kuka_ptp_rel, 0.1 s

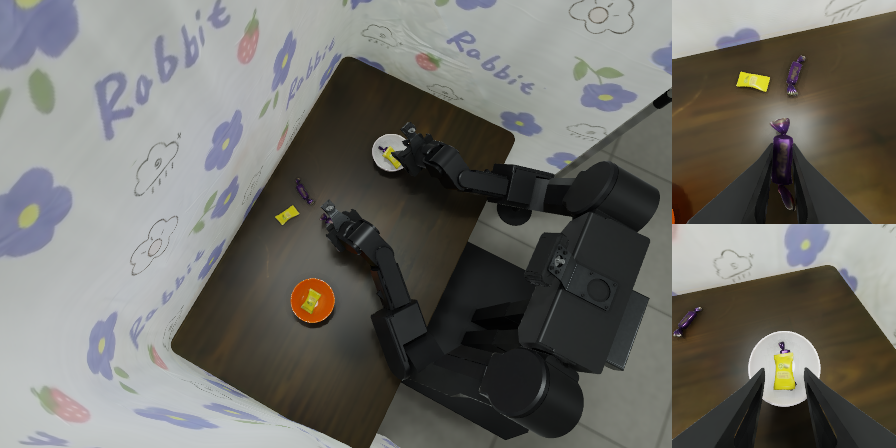R joints -9 18 19 -112 -3 -38 73, 435 -250 115, 70 -18 -69, -26 -97 -1, 43. L joints 27 -3 -40 87 12 24 -69, 504 15 68, 60 -16 -78, -27 -96 -1, 21. Camera 353 290 1291, 11 -22 -97, -88 -48 1

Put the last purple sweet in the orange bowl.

R: PTP_REL {A1 0.62, A2 -0.10, A3 0.17, A4 -0.31, A5 0.47, A6 -0.40, A7 -0.98}
R: GRIP(50.5)
L: PTP_REL {A1 -1.41, A2 -1.31, A3 1.23, A4 2.51, A5 -2.27, A6 2.99, A7 -1.68}
L: GRIP(0.0)
